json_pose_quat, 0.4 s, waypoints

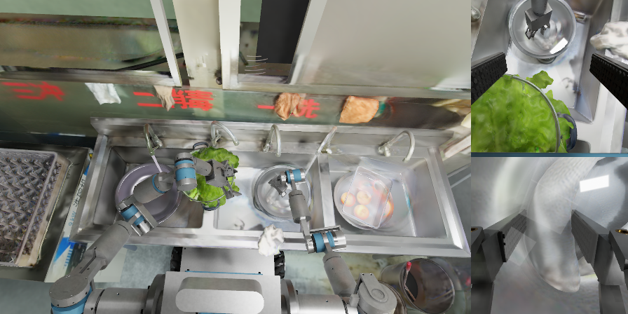R 550 -261 -206, 15 -7 -99, -71 -70 -6, 49. L 441 -35 203, 10 -49 -86, -98 -19 0, 92. Camera 70 -18 1277, 42 0 -91, 3 -100 2
{"right": {"position": [0.550, -0.261, -0.206], "rotation": [0.004, 0.919, -0.385, 0.085], "gripper": 0.049}, "left": {"position": [0.441, -0.035, 0.203], "rotation": [0.165, 0.745, -0.615, 0.201], "gripper": 0.092}}

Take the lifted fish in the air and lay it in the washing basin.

{"right": {"position": [0.550, -0.261, -0.202], "gripper": 0.043}, "left": {"rotation": [0.166, 0.745, -0.614, 0.201], "gripper": 0.093}}
